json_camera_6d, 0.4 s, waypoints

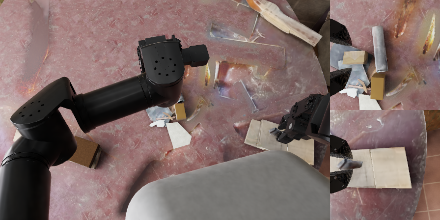R 350 67 814, 0 28 96, -35 90 -26, 21. L -19 -61 855, 0 31 95, 19 93 -30, 45. Camera 854, 0 -31 -95
{"right": {"position": [0.350, 0.067, 0.814], "rotation": [0.938, 0.334, -0.093, -0.347, 0.901, -0.260], "gripper": 0.021}, "left": {"position": [-0.019, -0.061, 0.855], "rotation": [0.981, -0.184, 0.060, 0.194, 0.933, -0.303], "gripper": 0.045}}

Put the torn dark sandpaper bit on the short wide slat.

{"right": {"position": [0.361, 0.088, 0.826], "rotation": [0.957, 0.276, -0.087, -0.289, 0.910, -0.297], "gripper": 0.010}, "left": {"position": [-0.017, -0.060, 0.855], "rotation": [0.981, -0.184, 0.056, 0.192, 0.933, -0.305], "gripper": 0.045}}
